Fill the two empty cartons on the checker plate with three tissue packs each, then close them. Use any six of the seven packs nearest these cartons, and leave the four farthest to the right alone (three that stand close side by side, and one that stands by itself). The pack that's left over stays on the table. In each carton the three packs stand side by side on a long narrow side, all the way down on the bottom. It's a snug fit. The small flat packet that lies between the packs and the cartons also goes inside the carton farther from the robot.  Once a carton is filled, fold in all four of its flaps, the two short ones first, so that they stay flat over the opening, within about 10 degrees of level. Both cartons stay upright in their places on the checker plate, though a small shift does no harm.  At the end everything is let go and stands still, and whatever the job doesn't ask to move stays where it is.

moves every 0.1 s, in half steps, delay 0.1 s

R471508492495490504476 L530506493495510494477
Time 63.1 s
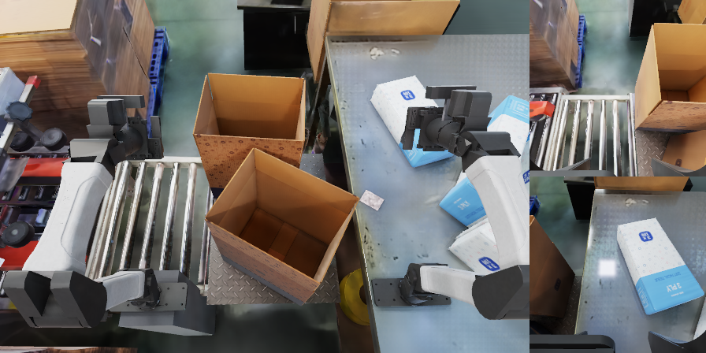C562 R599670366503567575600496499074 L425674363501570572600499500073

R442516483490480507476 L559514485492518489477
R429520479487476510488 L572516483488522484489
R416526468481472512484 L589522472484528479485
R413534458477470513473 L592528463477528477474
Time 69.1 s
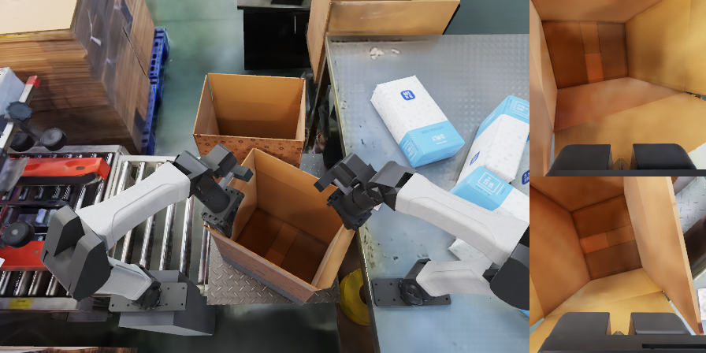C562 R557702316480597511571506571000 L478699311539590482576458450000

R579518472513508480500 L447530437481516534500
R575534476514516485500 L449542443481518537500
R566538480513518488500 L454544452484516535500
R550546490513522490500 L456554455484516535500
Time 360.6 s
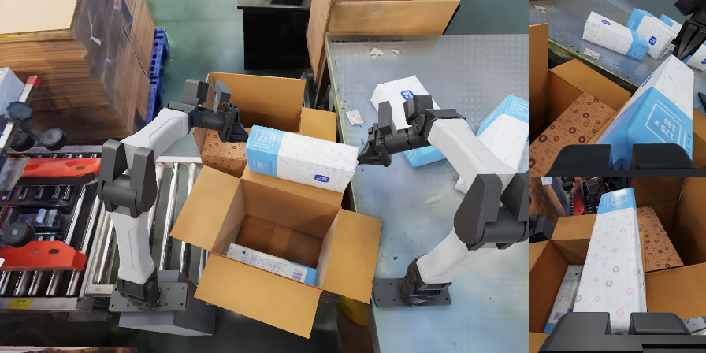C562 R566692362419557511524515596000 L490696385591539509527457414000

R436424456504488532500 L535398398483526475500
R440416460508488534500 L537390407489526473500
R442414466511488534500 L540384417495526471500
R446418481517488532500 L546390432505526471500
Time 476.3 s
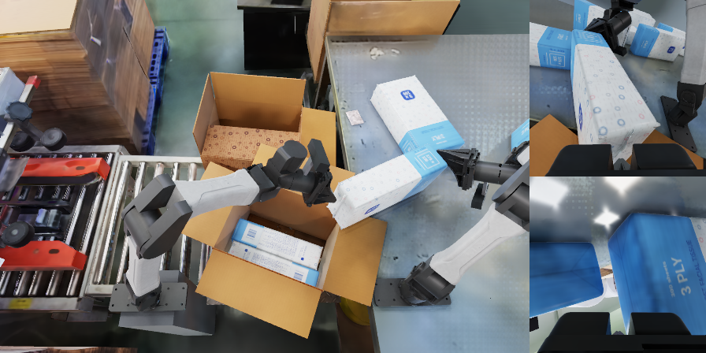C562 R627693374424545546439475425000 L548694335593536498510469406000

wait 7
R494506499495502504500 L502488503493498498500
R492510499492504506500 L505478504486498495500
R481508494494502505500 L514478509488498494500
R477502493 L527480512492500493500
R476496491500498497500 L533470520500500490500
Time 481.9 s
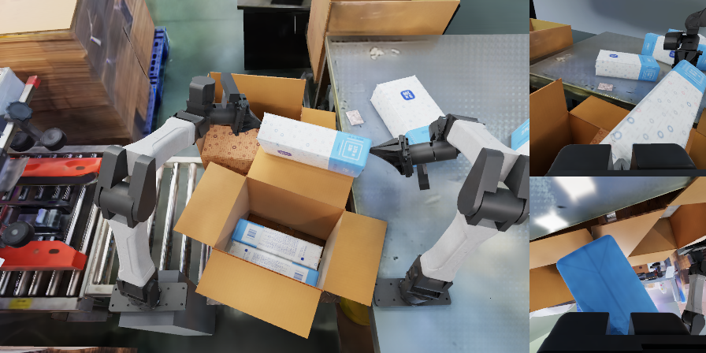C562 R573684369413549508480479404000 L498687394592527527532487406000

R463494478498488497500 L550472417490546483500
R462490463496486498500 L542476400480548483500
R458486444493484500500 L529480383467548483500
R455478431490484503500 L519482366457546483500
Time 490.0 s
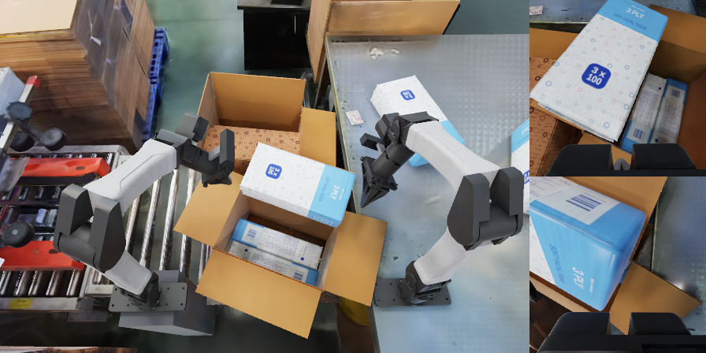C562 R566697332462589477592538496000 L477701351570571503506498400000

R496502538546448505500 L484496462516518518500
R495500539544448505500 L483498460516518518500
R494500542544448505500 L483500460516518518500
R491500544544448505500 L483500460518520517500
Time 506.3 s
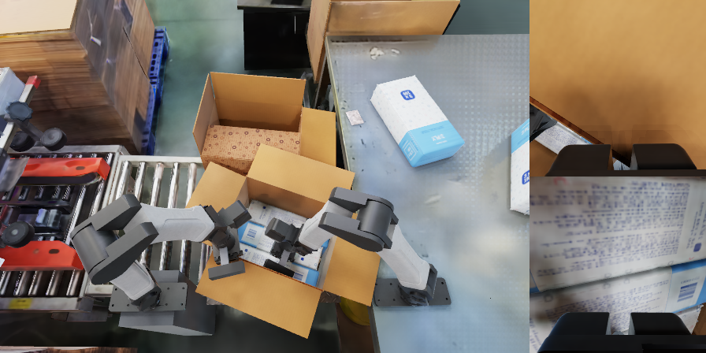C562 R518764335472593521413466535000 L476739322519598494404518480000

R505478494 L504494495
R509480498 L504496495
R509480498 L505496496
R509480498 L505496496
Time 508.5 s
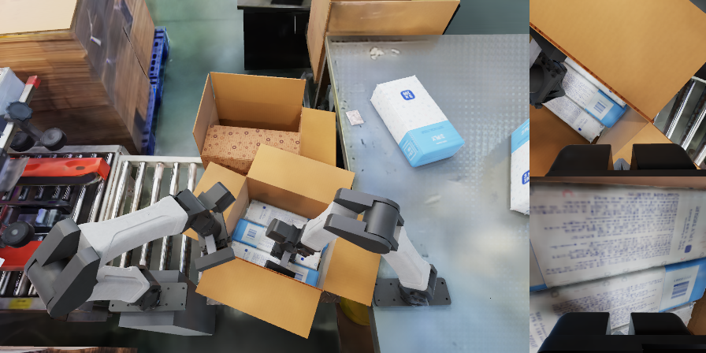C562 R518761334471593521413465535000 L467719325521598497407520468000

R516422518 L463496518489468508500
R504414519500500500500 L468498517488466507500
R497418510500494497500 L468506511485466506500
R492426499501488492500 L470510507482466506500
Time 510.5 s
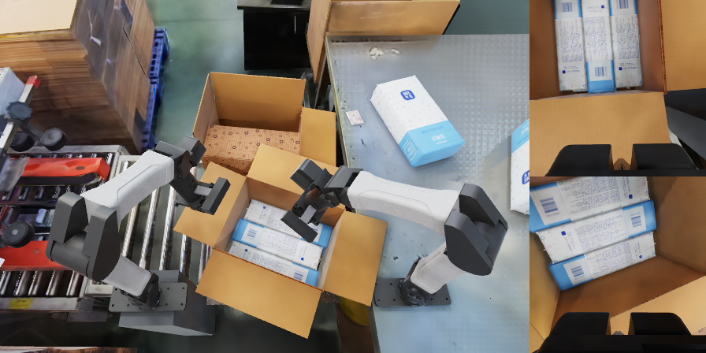C562 R536710345476595518424470558000 L452713338532594486462499407000

R557494512482536506500 L486510501473462498500
R568498511479542509500 L483510508470454497500
R578502511478548507500 L480510510470452497500
R578506504476548508500 L482510506468452497500
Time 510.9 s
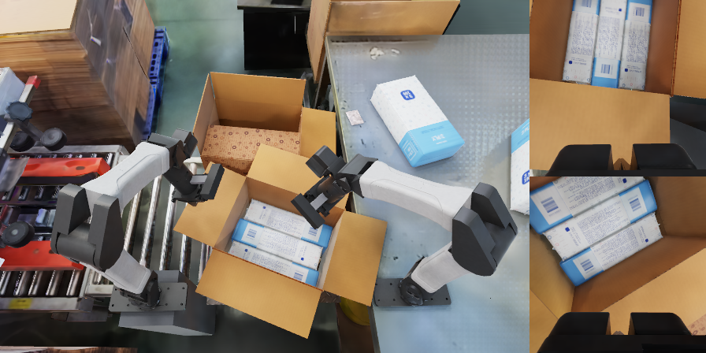C562 R547709348476596516438473574000 L450712340537592484480491402000

R575514493473546508500 L482510503466452495500
R575518486473546508500 L482512503465452494500
R572518483473546508500 L482512503465452494500
R567516479473546508500 L482512503464452495500
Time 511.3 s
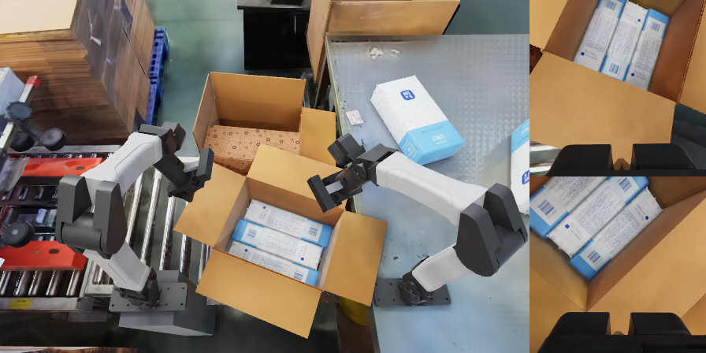C562 R559710349476596512460479589000 L447711343544588483503480402000

R564514479474546509500 L484512505464452495500
R560512477474548509500 L484512505465452494500
R558512474476548511500 L484512505464452492500
R554512472476548511500 L484512505464452492500
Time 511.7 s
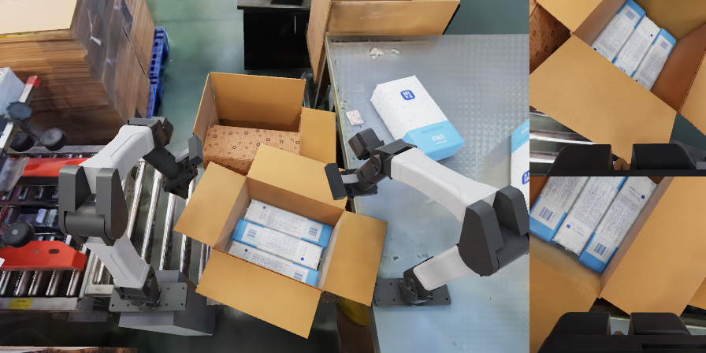C562 R572712347474596507487489599000 L443711346552584483527466410000

R551512469474548512500 L483512508461452492500
R549512468475548514500 L484514509461454492500
R546510468475546514500 L484514509463454491500
R542510466475546514500 L483518508462454489500
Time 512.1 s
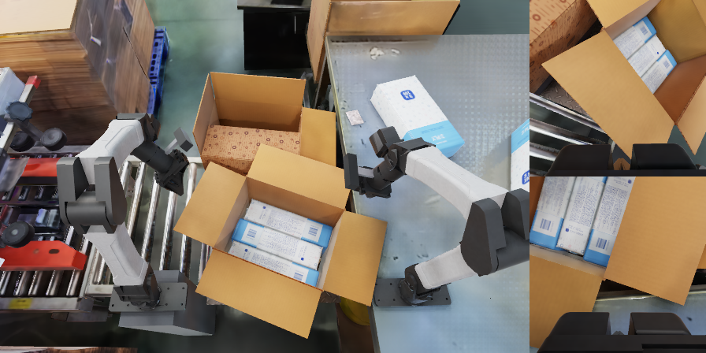C562 R580713344471596505509498600000 L440711349558580485542454422000

R536508465478546514500 L483518508462454489500
R533508465478548514500 L486528511462454489500
R531508464476548515500 L486534511462454489500
R527506467476546515500 L507556500471472492500
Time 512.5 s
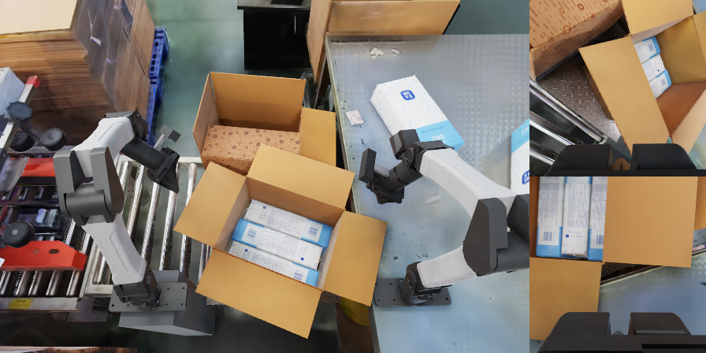C562 R587714340466594503533509594000 L436712351565575487555442440000

R523508465478546517500 L526576491485488496500
R513506470482534513500 L530570490493498498500
R511506472482534513500 L544562485
R512504473482538513500 L554550489
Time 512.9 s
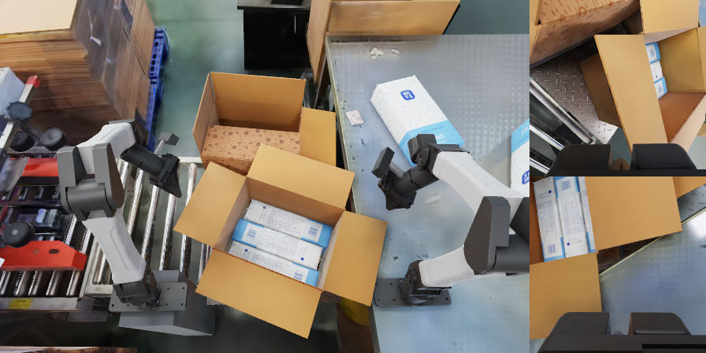C562 R592715336460592503552520583000 L439718349568572486558436450000

R517504470480544517500 L556526488
R516504465478546517500 L549500488
R512502466479546519500 L545466493503494498500
R507502467479546519500 L554444489502496496500
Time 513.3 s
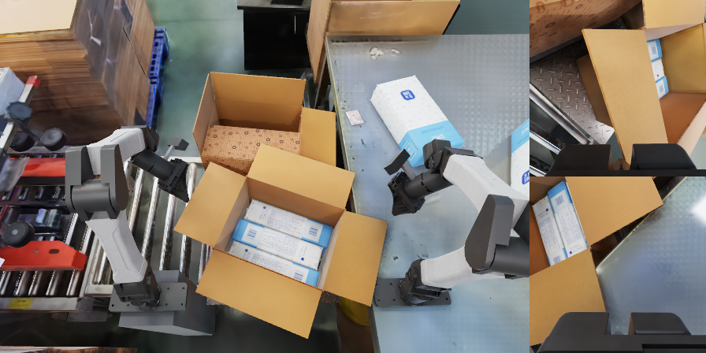C562 R595715332456589505566529569000 L443720347566574485560437451000

R506502468480546520500 L568434484501498494500
R503502470480544520500 L577428476496498495500
R499500478485534516500 L575442476494498492500
R496500481485530516500 L565450473492496503500
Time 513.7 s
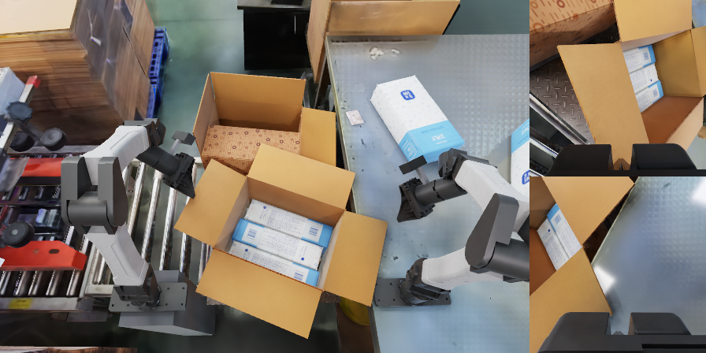C562 R598716327450586508577540549000 L451710346566574488559439447000

R497498482485532516500 L559452475496492511500
R498500481486532515500 L554456479496492515500
R498500481485532516500 L563464477500494520500
R496500481485532516500 L564478479501492524500
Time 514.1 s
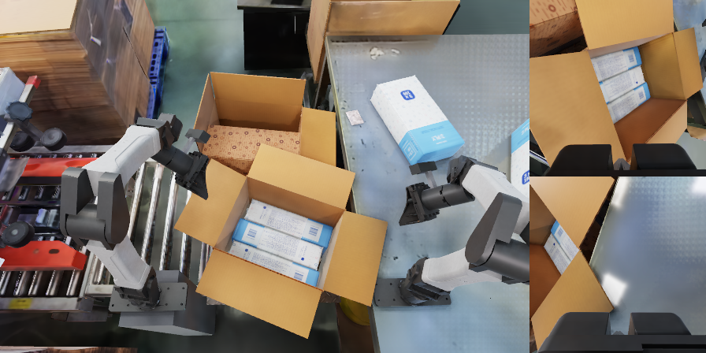C562 R598716324445583512581549533000 L463701341564575486560440447000

R495500484486530515500 L557490479499492526500
R494500485485532516500 L562500486503490528500
R494500485486534518500 L566510495508488527500
R496498488488532517500 L563512500512488526500
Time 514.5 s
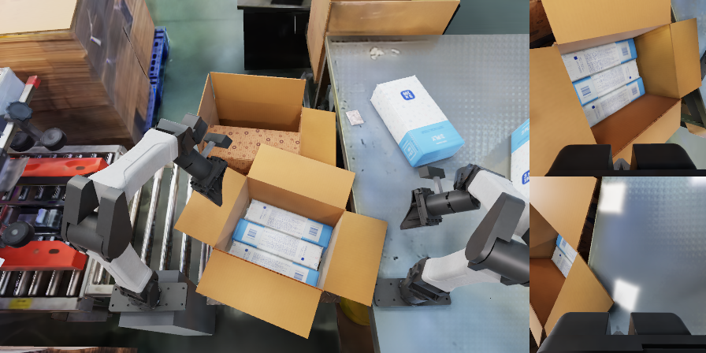C562 R598716322442580516581556517000 L474699333555581482566444449000

R494500489486532518500 L567522502514488525500
R493500490486532518500 L568532506514486525500
R493500490486530518500 L564538512514486522500
R491504492486532518500 L562554513513486523500
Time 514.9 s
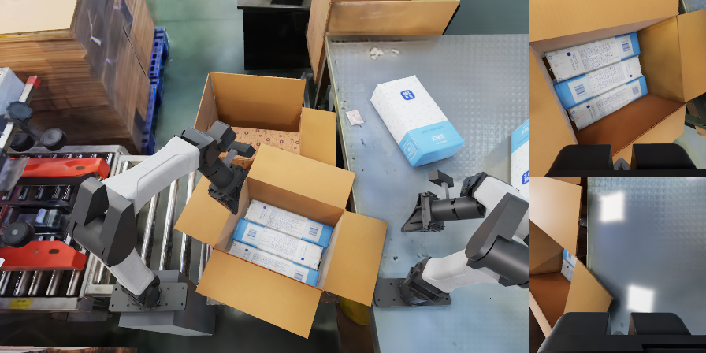C562 R598716320439577521579562501000 L485700328546587484571453448000

R491506494486534521500 L561574514511486527500
R491508494487532520500 L554582515508486527500
R485528506494518512500 L548592514508486527500
R478548517498506504500 L542596519511486524500
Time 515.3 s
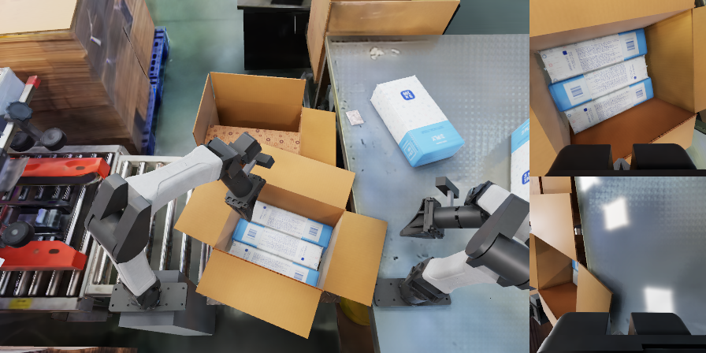C562 R597716318437573525573567487000 L492707326538591485576460449000

R478554524502500499500 L535590523511488522500
R468542534 L527596522512490519500
R460526543506502498500 L520602523510490517500
R457502543504504499500 L514582522511492514500
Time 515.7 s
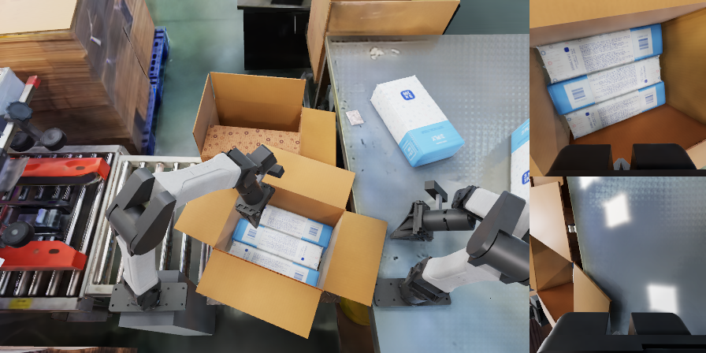C562 R591722318436573522572568486000 L496718326529595487581468451000

R461480542507506500500 L508564517508494511500
R467452540506510501500 L506516515505492506500
R463432533504508505500 L509478518502490503500
R455422529501506504500 L516464495506500508500
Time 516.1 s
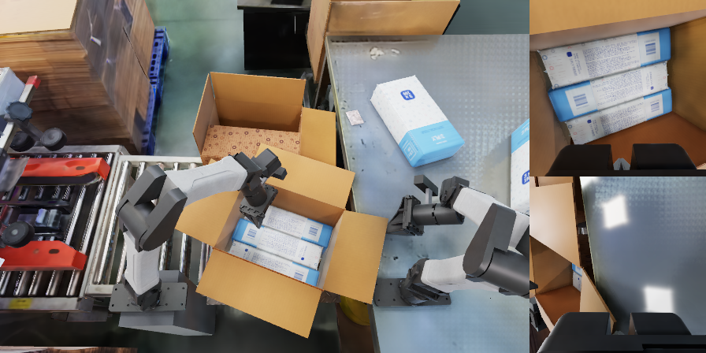C562 R585719322438575523575565488000 L498721327528596489583471452000

R451420527500504503500 L518462471511508514500
R451430522497504502500 L513472450510512520500
R455446514493504498500 L501484444510514523500
R462462509491504494500 L494490462512508519500
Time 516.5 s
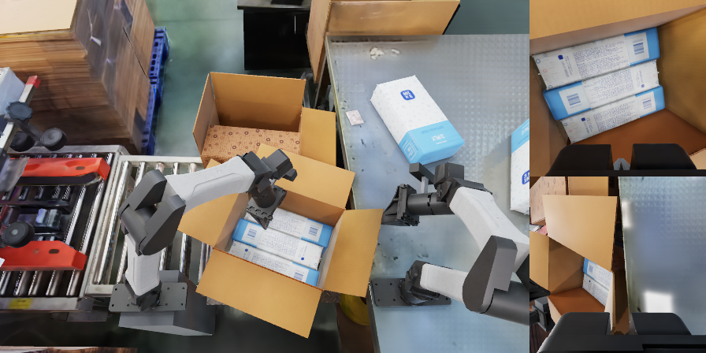C562 R578708325438574525575566492000 L503716323525596490580474446000

R470472507491504492500 L490494480512504516500
R479480509493506490500 L490496490512502513500
R486484511496506491500 L491498492511504512500
R487486512496506491500 L496496491512504509500
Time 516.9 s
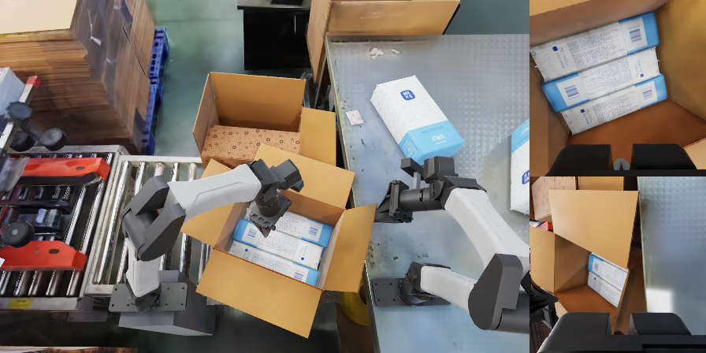C562 R572704324439576523576564492000 L503715317518598491579480442000

R489484516498504491500 L497496492512504509500
R489484516500504490500 L498494494513504508500
R489484516501502492500 L498494494513502508500
R492486516501502492500 L499494498512500506500
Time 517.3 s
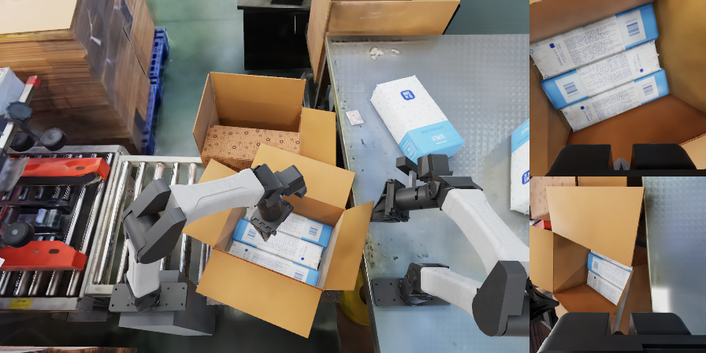C562 R570703324441578521578562491000 L503715315515598492577483439000

R498488517501504494500 L500496503511500504500
R500490517501504494500 L499496506508498504500
R502492516 L499496508508498504500
R502492516 L499496508507498502500
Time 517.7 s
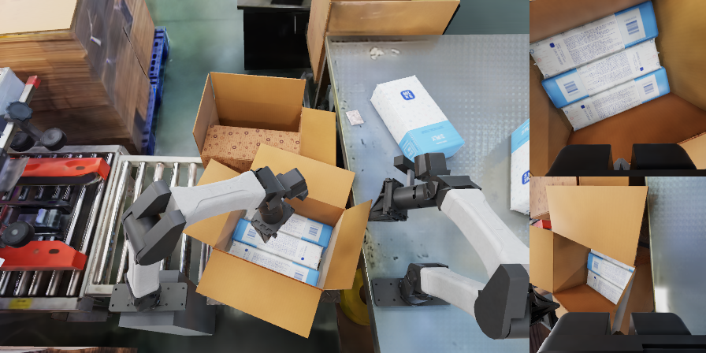C562 R569702324442579521579561490000 L503715314514599493577485438000

R502492516 L498498507507498502500
R502492516 L498500504507498502500
R502494513
R502500506
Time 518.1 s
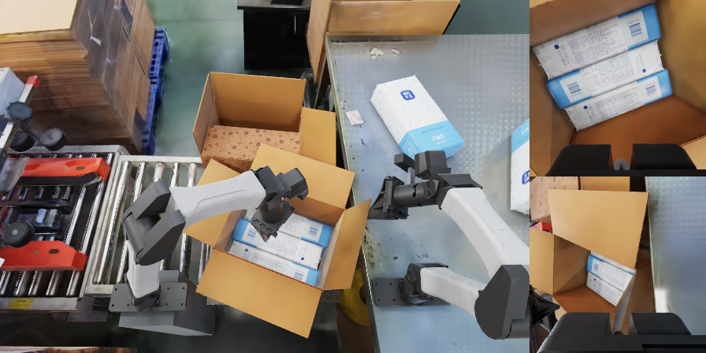C562 R569701326443579523580560491000 L503714314513599496577487438000

R501504502
R500506500
R500504500
hold
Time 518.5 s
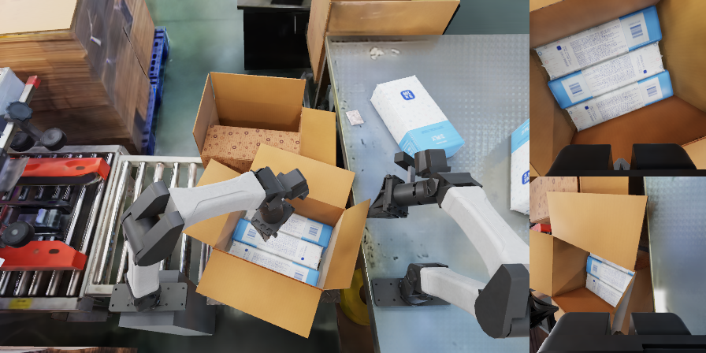C562 R569701326444580523580559490000 L503714315513599497577488438000

hold
hold
R471494505501496494500 L501502479504508505500
R442486506500492487500 L501500459510518510500
R431482512504492485500 L501500449512522513500
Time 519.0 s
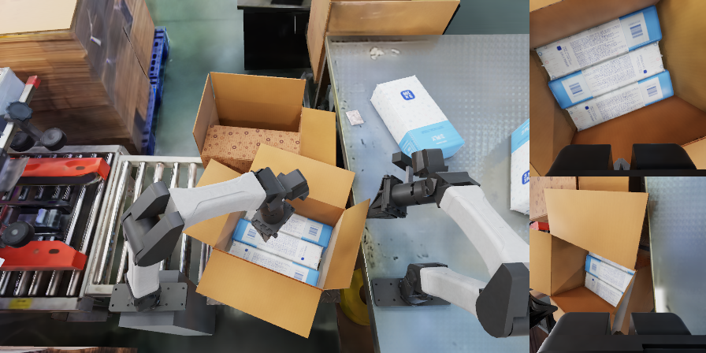C562 R567701325445581520582557492000 L503714314512599498576489436000

R429490522505496484500 L495500441515524516500
R429500529506502481500 L486500445516522518500
R432506529504502482500 L482502456516518518500
R429516532507502482500 L476502455519520518500
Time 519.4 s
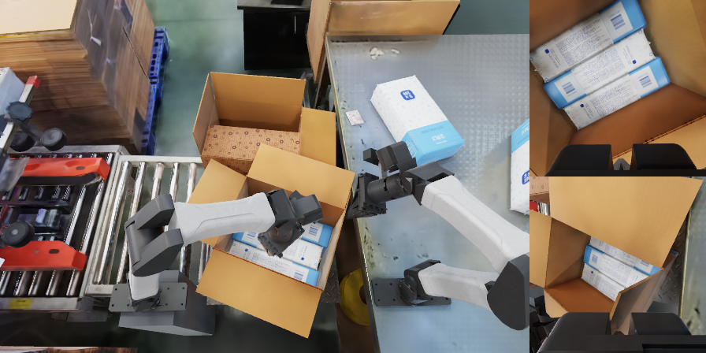C562 R554700325452587514587549500000 L505713303508600504566498425000

R429526532507500482500 L473504455519520518500
R433528531508498484500 L471504459519518518500
R435540527508496484500 L471504459519520518500
R438548527508496484500 L470504460522520519500
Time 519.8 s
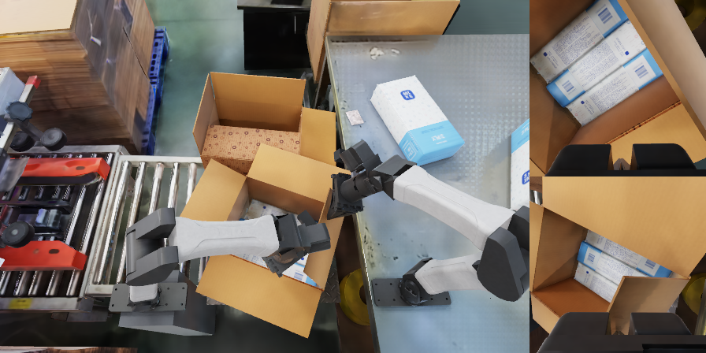C562 R543705326462592511592538504000 L505713295504599513556509418000

R443548523508494487500 L471504465520520517500
R449558519508494487500 L468502464520522517500
R454564515508492487500 L466502465522522516500
R461560515507494490500 L468502471521520514500
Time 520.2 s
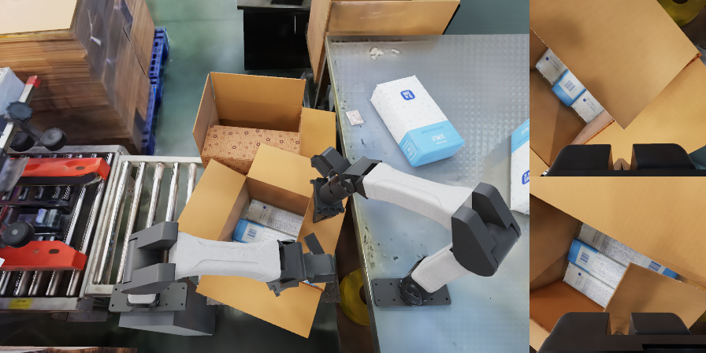C562 R534715326472596508596527510000 L503713286501597524543521412000

R467566513507494492500 L466502465524524515500
R473570511505494494500 L465502461526526515500
R480550513506496498500 L461500459531530514500
R484528512506498501500 L460500457532532513500
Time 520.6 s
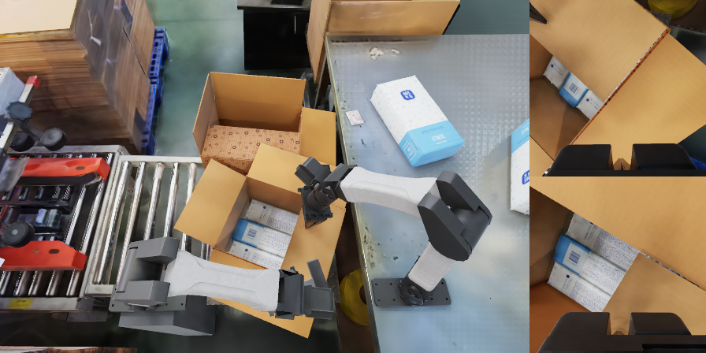C562 R531725326479598506597520514000 L500713278503594535527533410000

R480484507509498506500 L458500464534534512500
R473456501512496506500 L460498467534532512500
R473440523506500505500 L462496473533530510500
R482428549498506504500 L467496477530528507500
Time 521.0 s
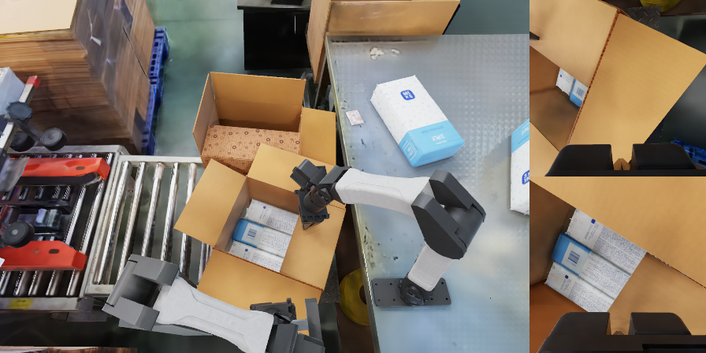C562 R527723326478597508596520517000 L496712268509588547508547412000

R496434558493510500500 L470500490528522507500
R520464563484512495500 L471500492528522507500
R539494555473512488500 L473498491526522505500
R545508546469510489500 L473500488526522505500
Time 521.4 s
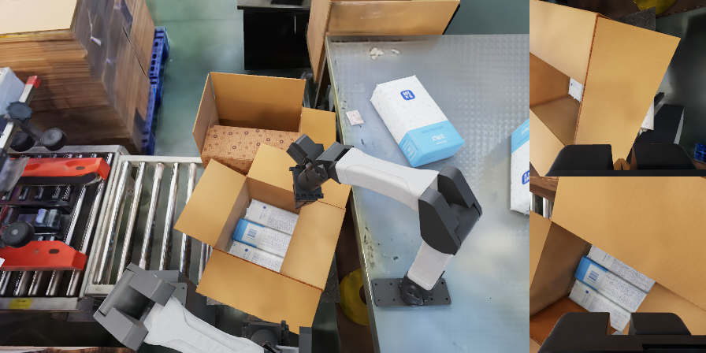C562 R524712340477597512597522509000 L493712264516582555497556418000

R549506548468508494500 L472500486526524505500
R547498549469508499500 L473500488526524505500
R543496547471506502500 L474500492526522505500
R546500548471506502500 L480502500519514506500
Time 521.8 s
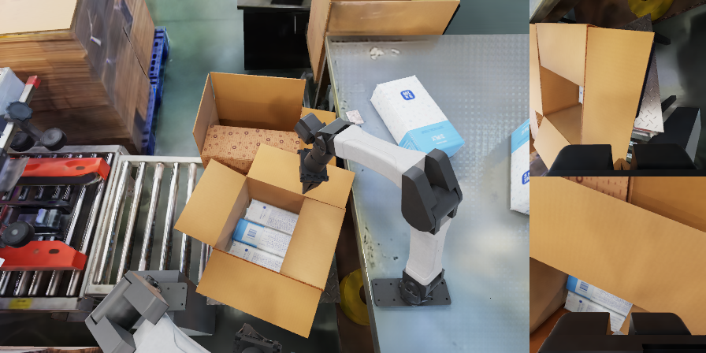C562 R530712351480598504598520498000 L490711259524577559487563424000

R551504544470506503500 L486504511515506506500
R550506540471506505500 L489508516512502506500
R557508539470508507500 L489508516510500507500
R562508536470510510500 L490508513509500508500
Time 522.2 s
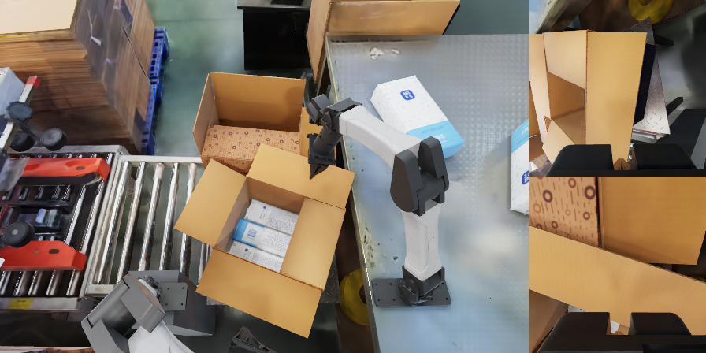C562 R536712363480598497597520489000 L489710258528574561484566427000

R558508534473508511500 L490508513508500507500
R563510533474510512500 L491508512508500507500
R563510530474510512500 L492510509505500506500
R559510525475508514500 L496508505504500505500
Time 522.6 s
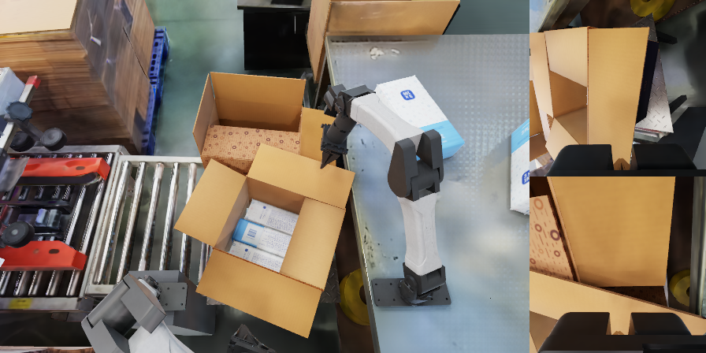C562 R547714374476596489595521477000 L488710260527573563483568428000

R543508510480504513500 L498508501
R537508502481502512500 L498506501
R530506497482502513500
R527506502485502514500
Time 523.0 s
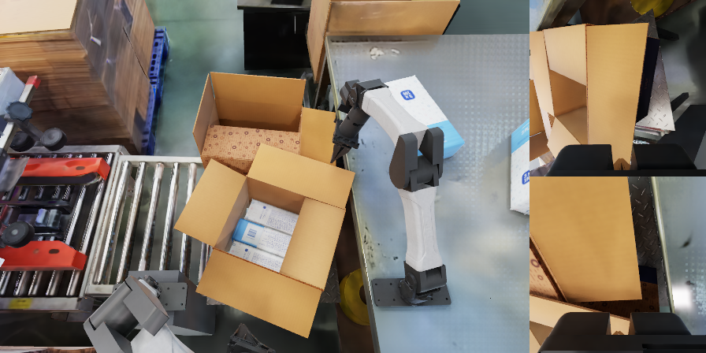C562 R554715378473595485593522471000 L488711260526573564482568429000

R528506501487504512500
R528506501488504511500
R526506501488502511500
R520506503490502510500
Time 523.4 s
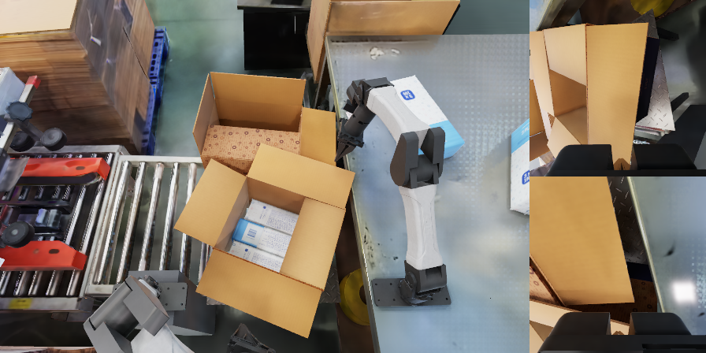C562 R557715380470594483592523467000 L488711260526573564482568429000

R517508502490500510500
R519508498490502510500
R518506497490502510500
R514506495492500509500
